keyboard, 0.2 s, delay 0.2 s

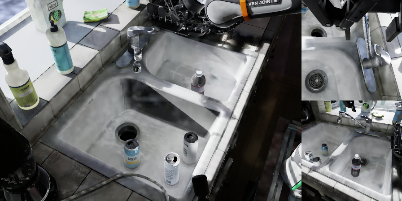R 87 600 907, -42 84 34, -60 -54 59, 60. Camera 847, 0 75 66, 100 0 0

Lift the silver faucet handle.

> a20 f27 w15 i1 j1 x1
